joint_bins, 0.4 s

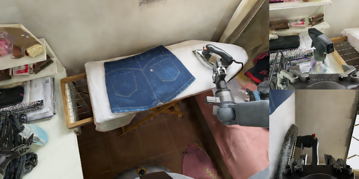R joints -153 -31 58 91 37 -21 72, 584 -471 93, 98 -19 -2, 3 5 100, 43. L joints 150 -34 -90 -114 -69 2 15, 364 495 112, 83 -15 -53, -17 -99 0, 103. Camera 124 44 891, 42 -7 -90, -17 -99 0

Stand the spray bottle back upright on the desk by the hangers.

128 128 128 128 128 128 128 110 130 99 109 117 133 141 150 255
